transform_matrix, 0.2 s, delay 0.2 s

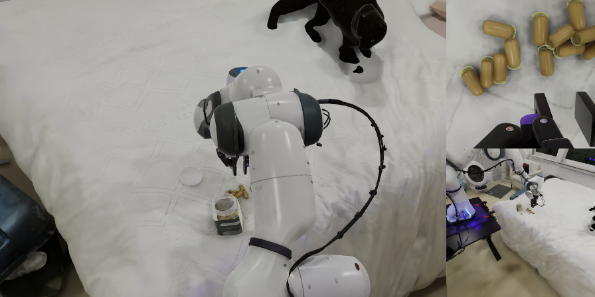R 664 -216 66, 0 0 -100, 24 97 0, 24. Camera -607 420 1454, 67 -31 -68, -42 -91 0
matrix: -0.972 0.236 -0.004 0.664 0.236 0.972 0.003 -0.216 0.004 0.002 -1.000 0.066; gripper: 0.024

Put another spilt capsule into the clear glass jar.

matrix: -0.961 0.277 0.000 0.656 0.277 0.961 0.003 -0.217 0.001 0.003 -1.000 0.041
